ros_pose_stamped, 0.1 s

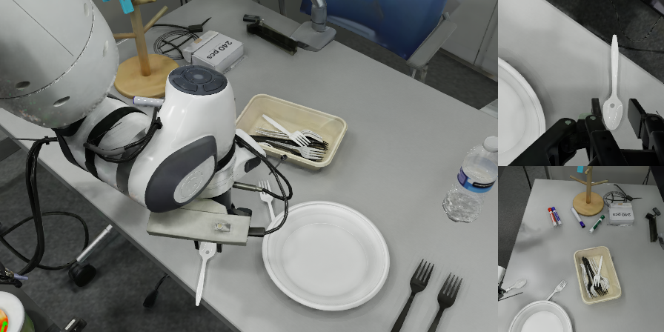R 438 30 95, -2 1 -100, -54 84 2, 33. Camera 107 -338 841, 50 43 -75, 65 -76 0
pose: {position: {x: 0.4383, y: 0.0299, z: 0.0946}, orientation: {x: 0.279, y: -0.960, z: -0.007, w: 0.008}}
gripper: {position: 0.0333}

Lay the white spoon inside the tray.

pose: {position: {x: 0.4413, y: 0.0390, z: 0.0966}, orientation: {x: 0.278, y: -0.961, z: -0.001, w: 0.001}}
gripper: {position: 0.0330}
